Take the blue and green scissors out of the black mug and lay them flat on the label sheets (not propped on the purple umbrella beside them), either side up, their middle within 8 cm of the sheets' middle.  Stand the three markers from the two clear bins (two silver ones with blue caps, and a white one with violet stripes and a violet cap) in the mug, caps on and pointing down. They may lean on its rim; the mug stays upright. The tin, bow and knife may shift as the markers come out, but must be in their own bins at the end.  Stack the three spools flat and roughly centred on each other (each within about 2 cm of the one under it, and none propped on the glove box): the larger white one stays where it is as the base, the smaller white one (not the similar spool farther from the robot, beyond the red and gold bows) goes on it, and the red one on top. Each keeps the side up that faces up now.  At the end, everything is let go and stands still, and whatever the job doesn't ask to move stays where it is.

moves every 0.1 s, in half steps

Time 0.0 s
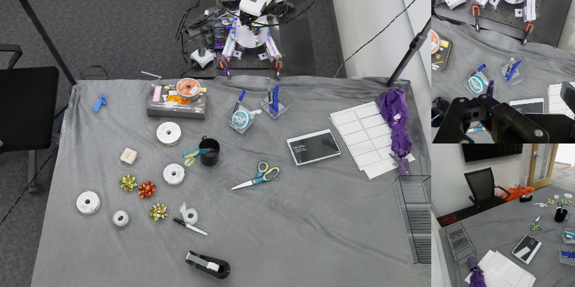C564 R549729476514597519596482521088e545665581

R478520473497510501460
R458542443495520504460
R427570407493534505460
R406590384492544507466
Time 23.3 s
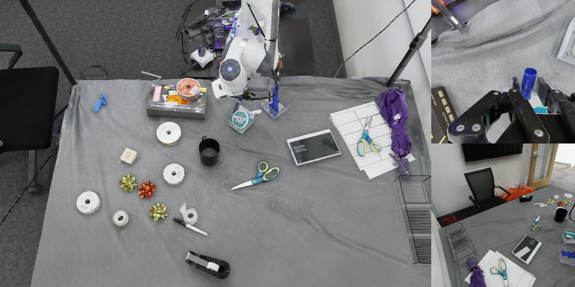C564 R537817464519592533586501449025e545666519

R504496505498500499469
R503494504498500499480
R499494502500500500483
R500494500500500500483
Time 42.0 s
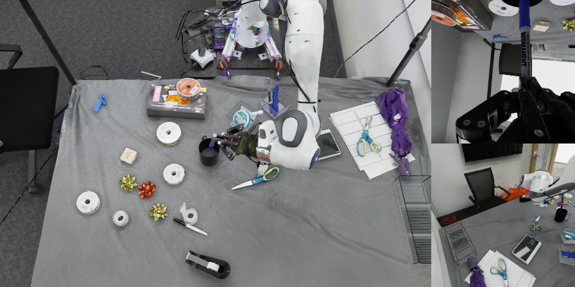C564 R508778396416539539462511408011e569708479

hold
hold
hold
R498504499
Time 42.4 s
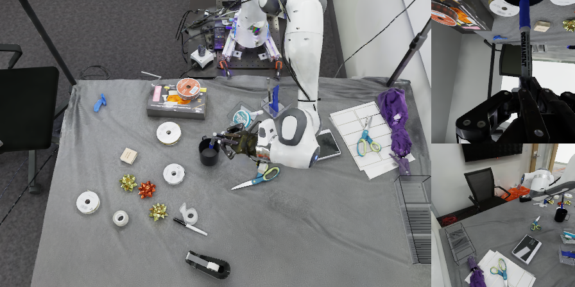C564 R508778396417540539462511408011e569706480

R499504497
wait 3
R500526496
R501552494
R501580494
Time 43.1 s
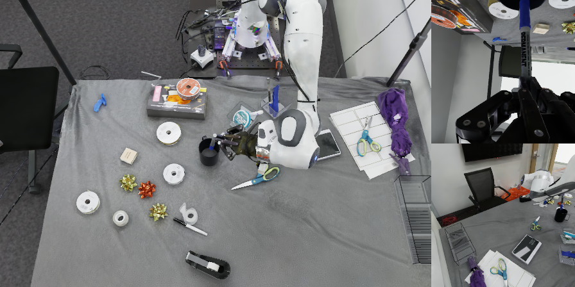C564 R508781396417540539462511408011e569708479

R501598494
R502598492
R503590490
R504572488
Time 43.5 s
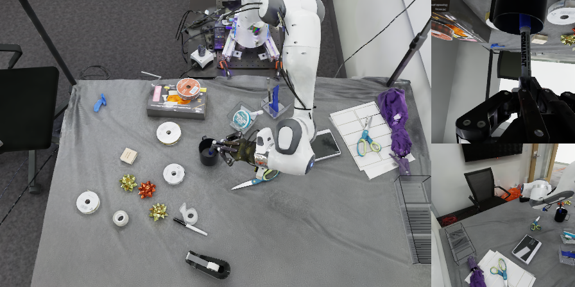C564 R507794396416538538463511408011e569714477

R506558489
R506538489
R506522489
R507512490
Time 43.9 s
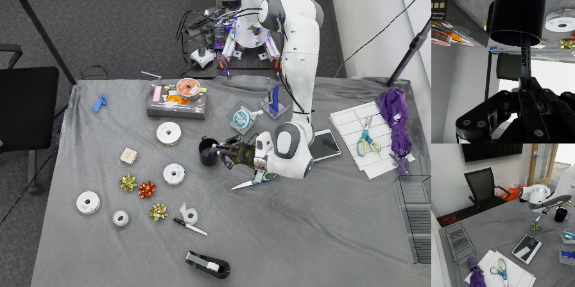C564 R507798396415538538463511408011e569717476

R506510492498504495490
R507510495500504496521
R506512497500504496521
R505510496502502496521
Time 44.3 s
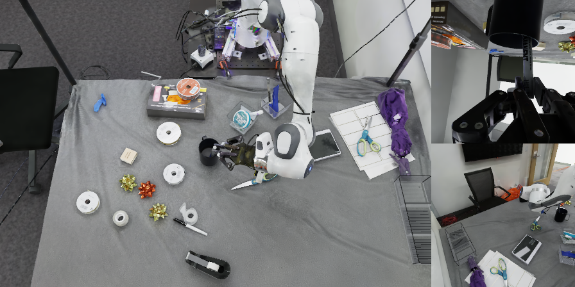C564 R508799395416540538463511408025e569718475

R502506496501502498511
hold
hold
R498494504
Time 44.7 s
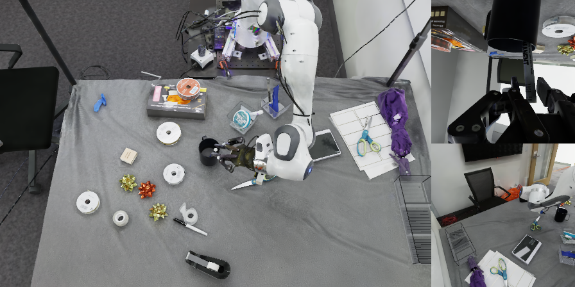C564 R508800394417540539462511408032e569720475

R498492504
R500494504
R501496503
R501498503
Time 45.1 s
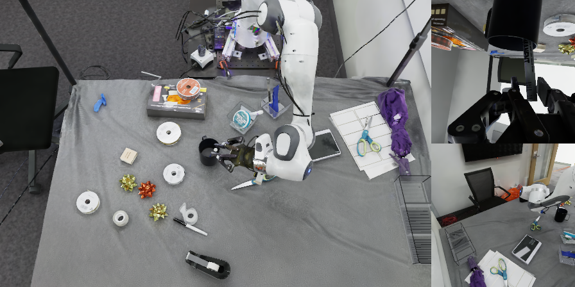C564 R508800394417540539462511408032e569720475

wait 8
R516472495
R533446488
R563436484498498492500
R587434481495498484500
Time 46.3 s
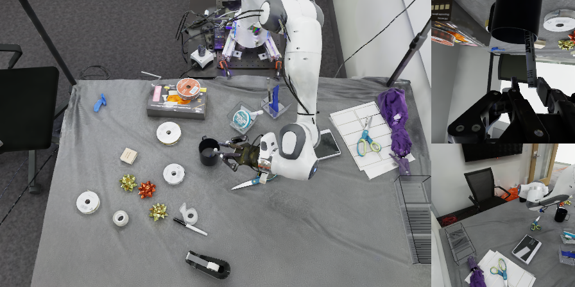C564 R513794393417540539463512408032e570718476

R618468500489496465500
R639502520483494450500
R632526559480492439500
R590524564481492451500
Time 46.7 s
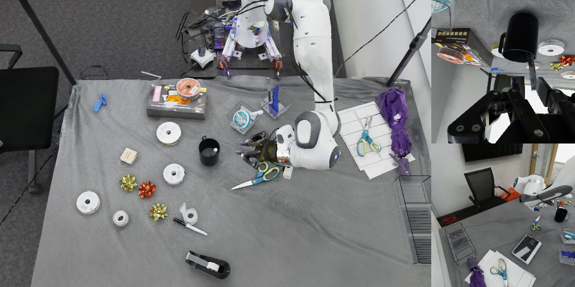C564 R531794394426559533468514406032e573707481

R578524601477492449500
R567524633476492444500
R571528665472492437500
R570524692471490435500
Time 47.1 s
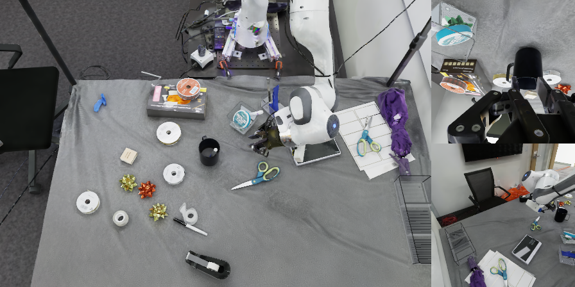C564 R542797402443579521477508403032e568687494

R566528719476490435500
R555542736482492440500
R545558742488492446500
R540558714491490454500
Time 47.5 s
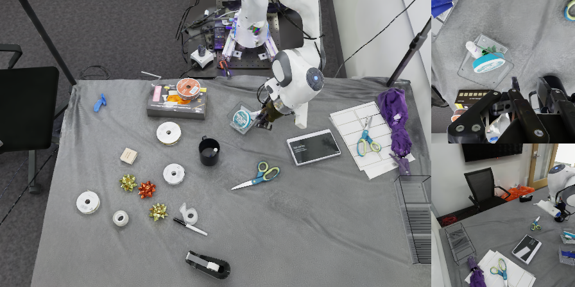C564 R549801427466594510482504402032e559669515

R540536662488490459500
R536508606486492467500
R531492569485494474500
R521484536487496482500
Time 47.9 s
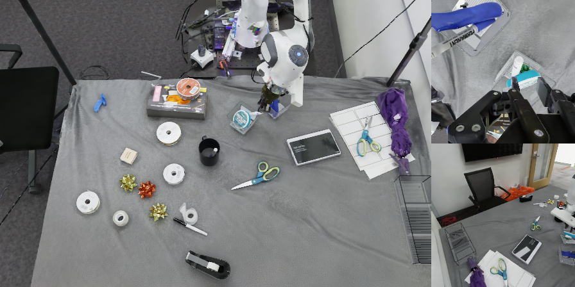C564 R553806444480598506486503401031e553663527

R515484519490496488500
R511486506492498494500
R507490499494498494500
R506492497493498496500
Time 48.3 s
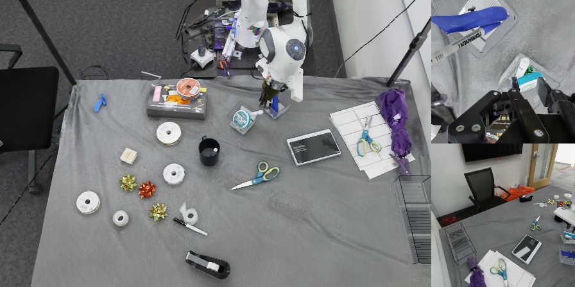C564 R554805446483598505486502401031e552662530

R506492497495498497500
R505492498
R503492499
R501496498
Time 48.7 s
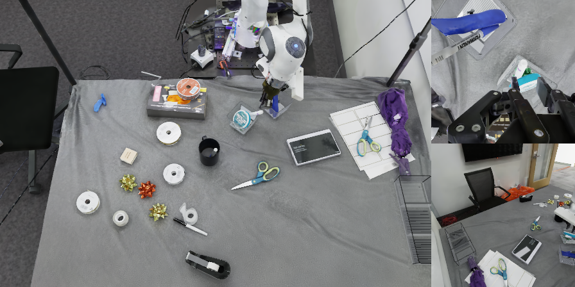C564 R555804446484599503487500401031e552662531

R500498500
hold
hold
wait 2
R501528498
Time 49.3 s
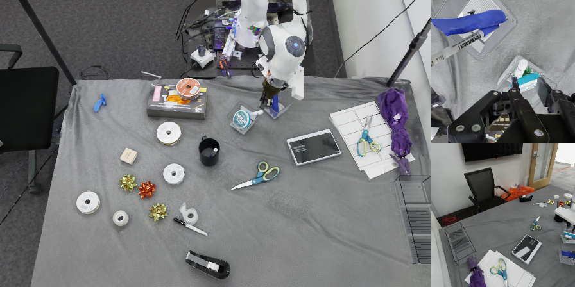C564 R555804446484599502487500401031e552662531

R502554496
R500576496500502500500
R498588495
R494586494
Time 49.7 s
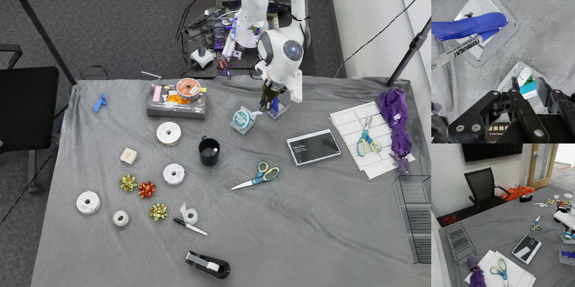C564 R556812446485599501488500401031e553663526

R492580494
R493556492
R494534490
R495518488
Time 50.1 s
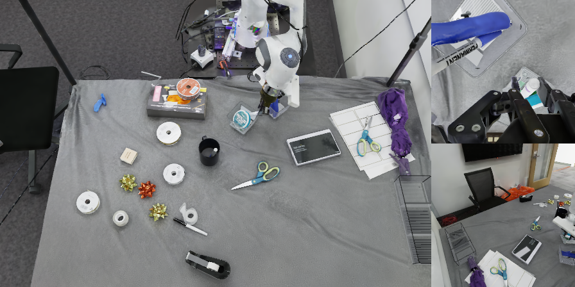C564 R555819447486599502488501401031e555666519

R494508486
R495506484
R496506486
R495506488500504504469
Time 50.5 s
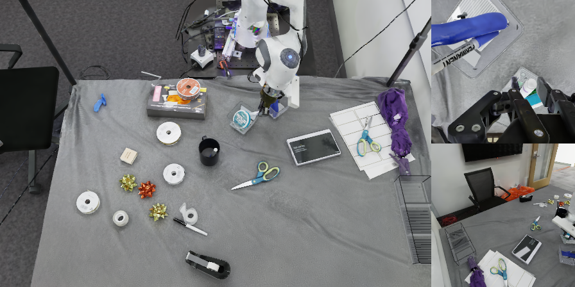C564 R555820446485599502487500401030e555666519

R495506493501502503469
R496506495501500503472
R498502499501500503482
R499502502501500503485
